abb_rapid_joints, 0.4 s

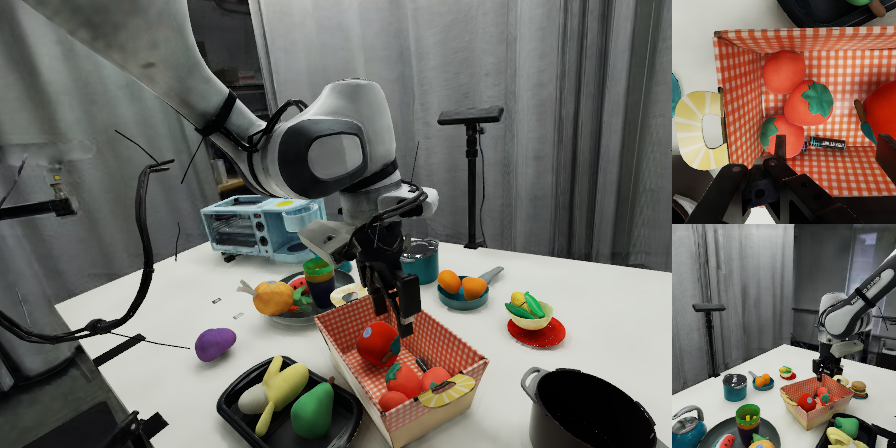R joints -26 16 7 -124 -8 141 10, 530 -196 150, -2 -6 -100, 41 91 -6, 68. Camera 186 -465 464, 66 68 -31, 67 -72 -16
MoveAbsJ [-26.4,16.2,7.1,-124.5,-7.8,141.4,9.9], vmax, fine, tool0;
g_MoveTo 68.4;

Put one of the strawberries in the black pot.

MoveAbsJ [-27.2,17.2,6.8,-124.5,-6.3,142.2,10.4], vmax, fine, tool0;
g_MoveTo 68.8;
